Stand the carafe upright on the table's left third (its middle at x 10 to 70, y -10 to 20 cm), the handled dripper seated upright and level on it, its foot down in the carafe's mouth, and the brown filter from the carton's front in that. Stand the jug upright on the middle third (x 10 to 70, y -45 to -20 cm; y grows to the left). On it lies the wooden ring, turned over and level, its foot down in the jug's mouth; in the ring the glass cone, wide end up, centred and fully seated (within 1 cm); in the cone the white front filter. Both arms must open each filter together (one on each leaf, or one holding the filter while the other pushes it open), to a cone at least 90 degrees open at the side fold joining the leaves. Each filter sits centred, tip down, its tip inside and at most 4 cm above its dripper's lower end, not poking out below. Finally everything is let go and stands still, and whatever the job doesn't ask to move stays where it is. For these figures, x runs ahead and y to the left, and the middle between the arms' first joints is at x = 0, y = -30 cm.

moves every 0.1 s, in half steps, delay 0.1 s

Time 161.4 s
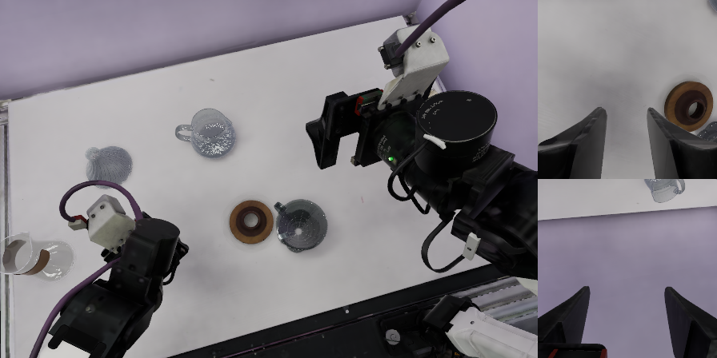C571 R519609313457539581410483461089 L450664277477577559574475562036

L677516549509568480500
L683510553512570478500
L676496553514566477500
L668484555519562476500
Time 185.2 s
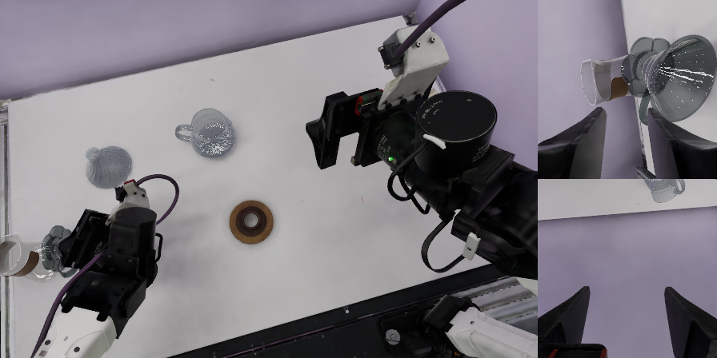C571 R519609313457539581410483461089 L407665276424545547550587498036

L503494513515498506500
L501488504513498505500
L500494498505498503500
L501496494
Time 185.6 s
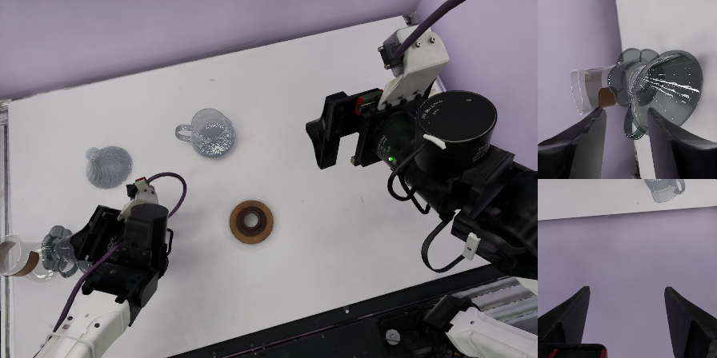C571 R519609313457539581410483461089 L407667279423542548548587501036

L500498494
L500500494
L499500496
hold
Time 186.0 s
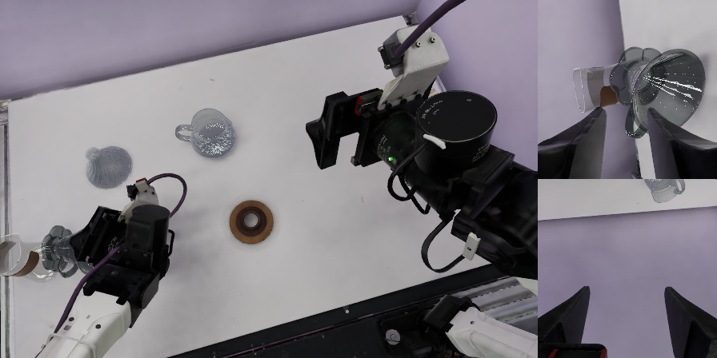C571 R519609313457539581410483461089 L407667279422541548547588502036

hold
hold
L488512499
L475524500498500501500
L465530499
